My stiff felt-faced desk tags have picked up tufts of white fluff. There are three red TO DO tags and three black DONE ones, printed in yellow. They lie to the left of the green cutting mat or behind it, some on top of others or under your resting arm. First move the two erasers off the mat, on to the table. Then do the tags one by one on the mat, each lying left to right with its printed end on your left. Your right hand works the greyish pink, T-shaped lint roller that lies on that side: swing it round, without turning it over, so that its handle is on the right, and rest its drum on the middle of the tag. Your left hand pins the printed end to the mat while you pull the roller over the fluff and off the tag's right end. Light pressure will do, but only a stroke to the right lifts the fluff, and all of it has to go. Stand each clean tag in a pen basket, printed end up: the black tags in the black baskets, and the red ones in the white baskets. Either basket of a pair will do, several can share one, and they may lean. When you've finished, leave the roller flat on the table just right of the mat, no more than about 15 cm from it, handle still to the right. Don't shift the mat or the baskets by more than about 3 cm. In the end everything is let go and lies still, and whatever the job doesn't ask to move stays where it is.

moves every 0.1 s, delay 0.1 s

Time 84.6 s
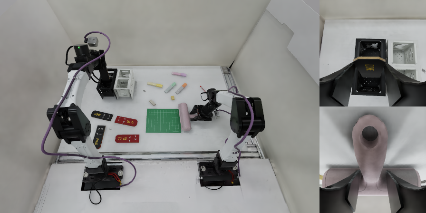C558 R556711359466594497504499400042 L417647416498549587600501501049

L503501498
L503501498
L503501498
L502501498
L502501498
L502501498
L502501498
L502501498
L502501498
R500500501 L500505499
R500501502 L497508500
R500501502500500500460 L496510501499501500490
R500501502500500500460 L495512502
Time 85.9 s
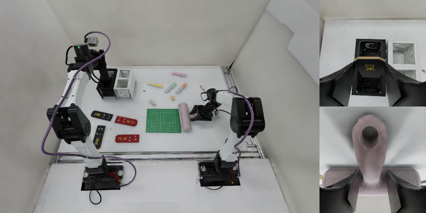C558 R556711359466594497504499400036 L417647416498549587600501501049

R500501501500500500471 L495524502
R500501501500500500472 L496536502
R500501501500500500472 L496547501
L496545502
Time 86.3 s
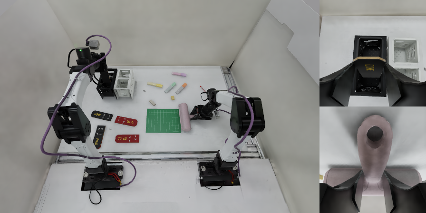C558 R556711359466594498504499400030 L417655415498552586600501501049

L496534504504502500490
L497517505506502500490
L497512506506502500490
L496511506506501500490
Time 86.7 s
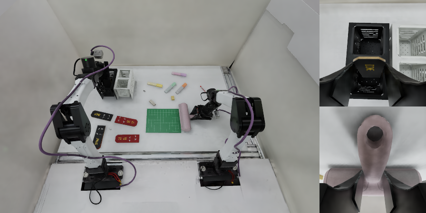C558 R556711359466594498504499400030 L418667414499554584600501501049

L496516504504501500490
L496518503
L496516503
L497515503
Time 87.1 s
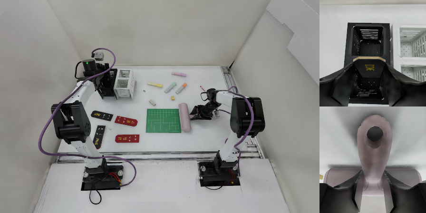C558 R556711359466594498504499400030 L418669415499551586600501500049

L497517502
L497519502
L497520502
L497520502
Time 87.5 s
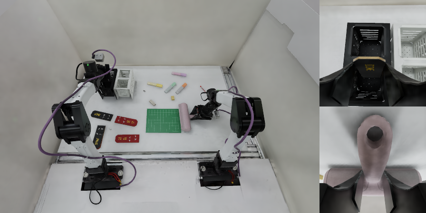C558 R556711359466594498504499400030 L418671415499549587600501500049

L497519501
L497517501
L497514501
L497513501
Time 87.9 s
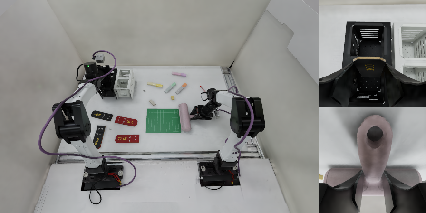C558 R556711359466594498504499400030 L418672415499549587600501500049

L497514501
L497514501
L497513500
L497510499
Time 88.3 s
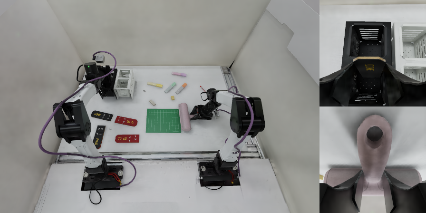C558 R556711359466594497504499400030 L417674416500549587600501500049

L499503500
L500498501
L501497501
L501498500
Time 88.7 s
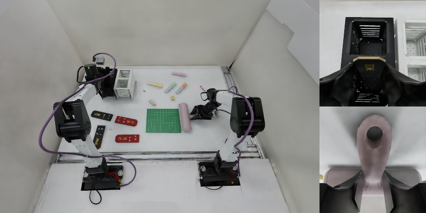C558 R556711359466594497504499400029 L417676415500550587600500500049

hold
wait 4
L500499500500500500518
L500499500500500500518
L500499500500500500516
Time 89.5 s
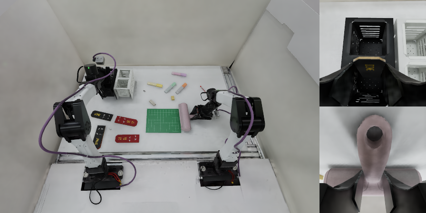C558 R556711359466594497504499400029 L417676416500550587600501500050

hold
hold
hold
hold
L500491491500500500522
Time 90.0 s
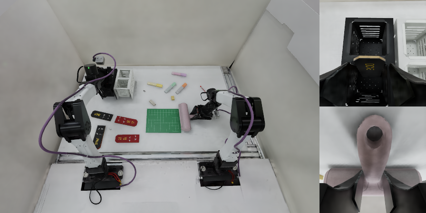C558 R556711359466594497504499400029 L417676416500550587600501500066

L500484482500500500522
L500477469500500500516
L499469459
L498464455
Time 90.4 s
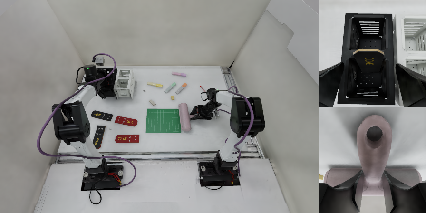C558 R556711359466594497504499400029 L417674411500550586600501499088

L494473453497500500500
L492487450493500500500
L492501447489501500500
L494514444487501499500
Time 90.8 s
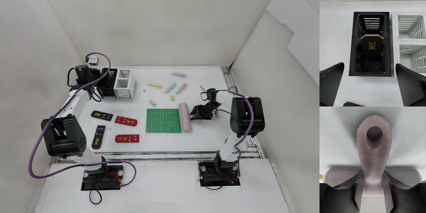C558 R556711359466594497504499400029 L416663399499549587600501500088

L496519444487502499500
L498521445487502499500
L499516460490502500500
L500517461490501500500
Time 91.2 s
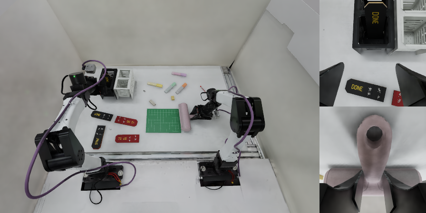C558 R556711359466594497504499400029 L414667385500557582600501499088

L501520459490501500500
L500525451489501499500
L499518460491501499500
L500517461492501499500
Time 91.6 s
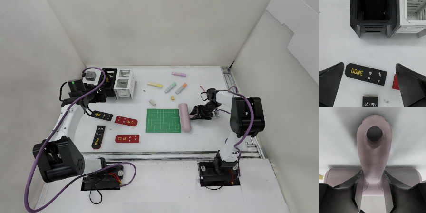C558 R556711359466594497504499400029 L413672374500563577600501498088

L501519460491502499500
L502526452489502499500
L501520461491502499500
L502520462491502499500
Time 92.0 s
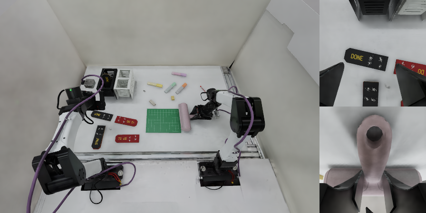C558 R556711359466594497504499400029 L413676363500568573600502498088

L503522460490502499500
L503529452488502498500
L503523461490501498500
R500496499 L503525463490502498500
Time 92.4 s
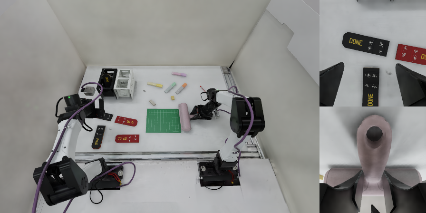C558 R556711359466594497504499400029 L413680355501572570600502497088

R500491499 L504529463490502498500
R500487500 L503536457488502498500
R500487500 L504528465490502498500
R499482500 L504525470491502498500
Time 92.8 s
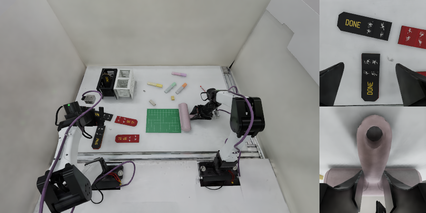C558 R556711359466594497504499400029 L412687343501577564600501497088

R498479499 L505525474492502498500
R497477499 L504528473492502498500
R496475500 L504526475492502498500
R495476501 L504518481494502498500
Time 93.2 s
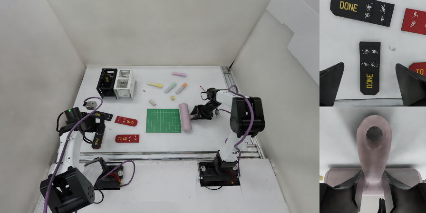C558 R556710359468594496504497400029 L412693338501580560600501496088

R495475501503500502490 L505516484494501498500
R494476501503500502490 L505515485495501498500
R494475502503500502490 L505515485495501498500
R494474502504501502490 L504515485495501498500
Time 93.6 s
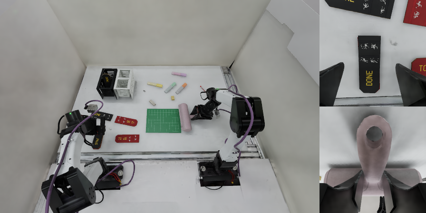C558 R556709358468595494505495400029 L412697334502582557600502495088

R495474503504501502490 L503513487495500498500
R495474503504501502490 L503513487495500498500
R495474503504501502490 L504513488496500498500
R495474503504501502490 L504511489496500498500
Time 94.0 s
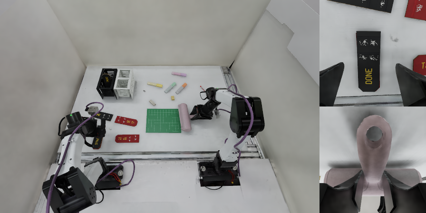C558 R555709358468595493505495400029 L413699332502583555600501494088

R496475503505501502490 L503508491497500498500
R496475503505501502490 L502505494
R496475504505501502490 L502505494
R496476503505501502490 L503505494
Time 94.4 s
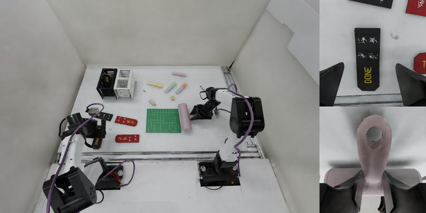C558 R555708358468595493505495400029 L413700331502584554600501494088

R496478503504501502490 L503505494
R497485503503501502490 L503504494
R497493501 L503503495
R498499499 L503502496
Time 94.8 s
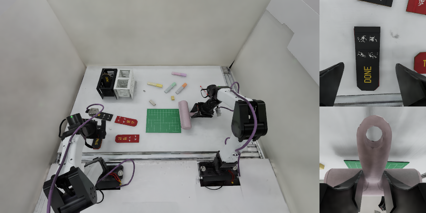C558 R555702359468595498504500400029 L413701331502584554600501495088

R498501499 L502502497
R498501500 L502502498
R498501500 L501501499
hold
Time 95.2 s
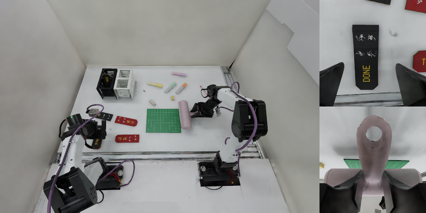C558 R554702359467594498504499400029 L413701330503585553600500494088

hold
R500502500
R500502500
R500502500
R500502500
R500502500 L498506501
R500502500 L495511502
R501502500 L494514503
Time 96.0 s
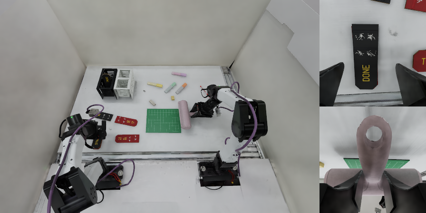C558 R554702358466594498504499400029 L413702329504585552600499494088

R500502500 L492512506
R500502500 L493505508503500502500
R500502500 L494503509504500502500
R500502499 L495504508504500502500
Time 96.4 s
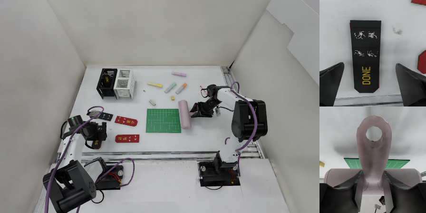C558 R554702359466594498504500400029 L413706329505586550600498495088

R500502499 L496507506503500501500
R500502499 L497508505
R500502499 L496505506503500501500
R501502499 L496501506503500502500
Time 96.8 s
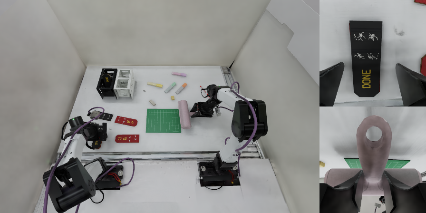C558 R554702359466594498504500400029 L413709329505586550600498495088

R500502499 L496499506503500502500
L496498506503500502500
L497498505
L497499504
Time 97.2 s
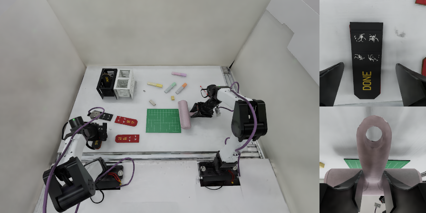C558 R554702359466594498504499400029 L412709329504586551600498495088

L497499503
L498499502
L498499502
hold
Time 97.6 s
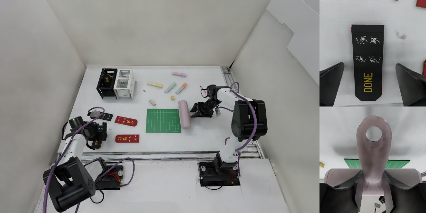C558 R554702359466594498504499400029 L412709330504585553600499495088

hold
hold
hold
L500500499499500500460
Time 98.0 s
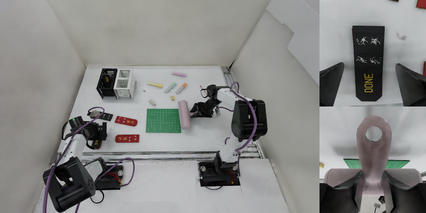C558 R554702359466594498504499400029 L412709331503585553600499495088

L500500499499500500460
L500500499499500500463
L500500499500500500490
L500500499500500500491
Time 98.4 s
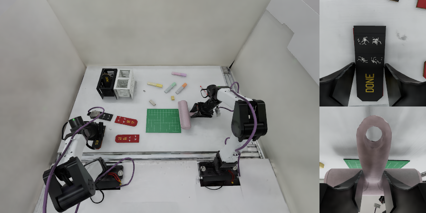C558 R554702359466594498504499400029 L412709331503585553600499495049

L500500499499500500492
L500500499500500500492
L500492499
L500484500
L511474503500506500490
L521464508501512500490
L534466512501518500490
